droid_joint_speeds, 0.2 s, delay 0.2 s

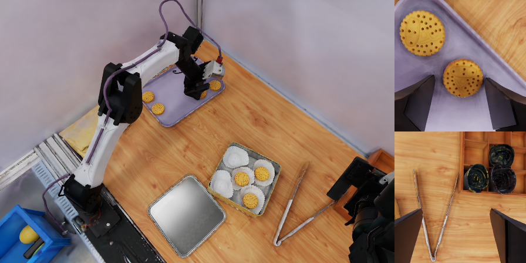R joints 20 100 99 -37 21 1, 468 -196 273, 82 -7 -57, 5 -98 19, 86. L joints 13 149 133 -60 32 62, 541 366 22, 32 -46 -83, -80 -59 2, 65. Camera 156 2 764, 31 30 -90, 71 -71 0

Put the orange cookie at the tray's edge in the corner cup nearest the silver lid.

[0.00, 0.00, 0.00, 0.00, 0.00, 0.00, 0.00, 0.00, 0.01, 0.02, -0.01, 0.00, 0.00, 0.24]
